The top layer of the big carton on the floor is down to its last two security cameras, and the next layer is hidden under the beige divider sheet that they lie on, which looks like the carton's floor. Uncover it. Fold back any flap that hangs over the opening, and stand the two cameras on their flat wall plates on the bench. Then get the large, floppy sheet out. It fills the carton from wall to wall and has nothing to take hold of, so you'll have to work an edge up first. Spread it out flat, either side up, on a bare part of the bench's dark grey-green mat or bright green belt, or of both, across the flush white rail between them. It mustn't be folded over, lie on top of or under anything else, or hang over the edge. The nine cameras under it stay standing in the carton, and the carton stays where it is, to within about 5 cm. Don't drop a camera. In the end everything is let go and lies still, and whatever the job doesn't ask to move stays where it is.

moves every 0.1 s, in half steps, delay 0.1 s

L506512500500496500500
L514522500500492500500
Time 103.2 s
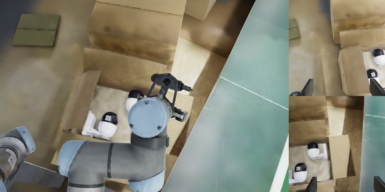C566 R517682324519589542593497464088 L359680384519588544594497465088

L531554500500482500500
L548580500499474499500
L569616501497462500500
L585644499497452500500
L599666499497444500500
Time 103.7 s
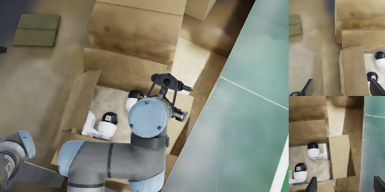C566 R517682324519589542593497464088 L363687384516588545596497473088

L607682499497438500500
L615690498499436499500
L619696496500434500500
L620698495500434500500
L622700493500432500500
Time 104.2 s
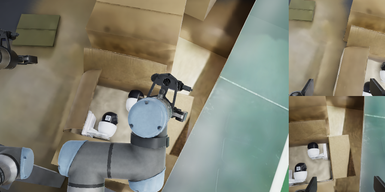C566 R517682324519589542593497464088 L380716385500589545600497507088

L622700493499432501500
L620702492499432501500
L620702492499432501500
L619704493497434500500
L620702495500434500500
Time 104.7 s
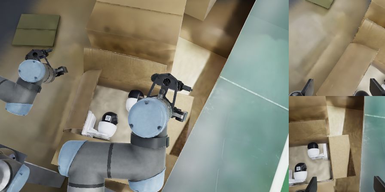C566 R517682324519589542593497464088 L398746385484590541591497541088

L622702496499434499500
L622704496499432501500
L622704496497432500500
L620704495497432500500
L620706495497432500500
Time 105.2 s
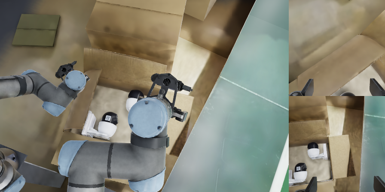C566 R517682324519589542593497464088 L416776384472590532571498570088

L620706495499432501500
L620706495499432501500
R499512504499496499491 L606706495497434500500
R497522511499492499491 L592706498497436500500
R492552526494478497491 L540692505497448500500
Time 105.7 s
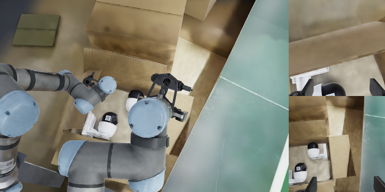C566 R517682324519589542593497464088 L434806384462591519543499590088

R489580540490468496490 L493676513497460500500
R485610552487456493495 L441652520499474501500
R484632562484446493500 L403630528499484501500
R481646568483442492500 L380576531500492500500
R479656572483438492500 L365530530
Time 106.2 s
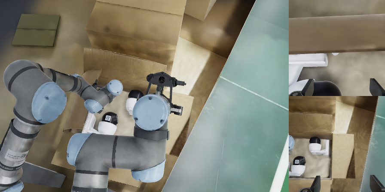C566 R516694330514590540598493481078 L432831386459591510524500597088

R478660574483436492500 L363474531
R478662574483436492500 L365434530
R478662574483436492500 L365412532
R478662574483436492500 L359406532
R478662574483436492500 L349418534
